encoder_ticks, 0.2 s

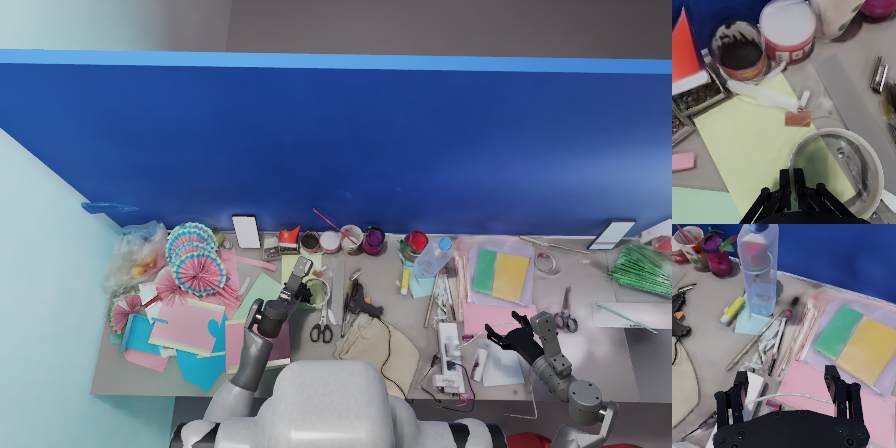R joints -54 24 56 -118 22 23 59, 257 -424 230, 74 33 -59, 40 -91 0, 72. L joints 8 11 20 -109 -6 62 -2, 392 91 52, 53 -25 -81, -42 -91 0, 5. Camera 78 5 1322, 38 -1 -93, 0 -100 1
1438,2322,2680,710,2303,2305,2724,72,2138,2169,2275,812,1976,2752,2023,5

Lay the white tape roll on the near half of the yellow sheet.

1438,2322,2680,710,2303,2305,2724,72,2146,2229,2253,805,1928,2732,2018,0
